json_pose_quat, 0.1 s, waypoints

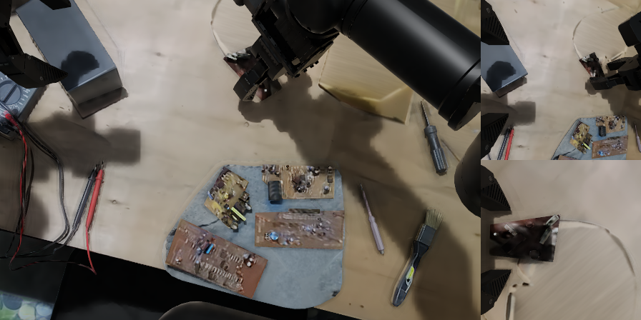R 470 -13 19, 0 0 -100, 77 -64 0, 77. L 373 269 207, 11 -41 -91, -97 -26 0, 87. Camera 153 66 854, 20 -8 -98, 24 -96 13
{"right": {"position": [0.470, -0.013, 0.019], "rotation": [0.002, -0.906, -0.424, 0.001], "gripper": 0.077}, "left": {"position": [0.373, 0.269, 0.207], "rotation": [0.130, 0.773, -0.596, 0.172], "gripper": 0.087}}

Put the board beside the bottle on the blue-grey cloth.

{"right": {"position": [0.470, -0.012, 0.006], "rotation": [0.001, -0.905, -0.425, -0.002], "gripper": 0.037}, "left": {"rotation": [0.130, 0.775, -0.594, 0.172], "gripper": 0.088}}
